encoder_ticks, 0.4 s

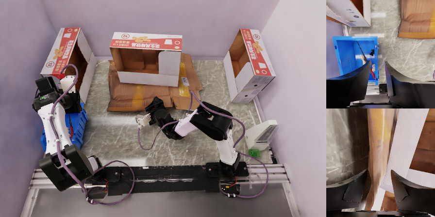R joints 56 119 47 49 26 -81, 353 28 64, 84 44 -32, 27 16 95, 67. L joints 26 70 63 -52 17 24, 267 396 183, 58 -4 -81, -5 -100 1, 40. Camera -191 45 943, 50 -6 -86, -5 -100 4
2684,3400,2585,2607,2346,1129,67,2341,2840,2764,1457,2243,2317,40

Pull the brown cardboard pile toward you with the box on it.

2673,3403,2589,2597,2328,1128,25,2341,2840,2764,1457,2243,2317,40
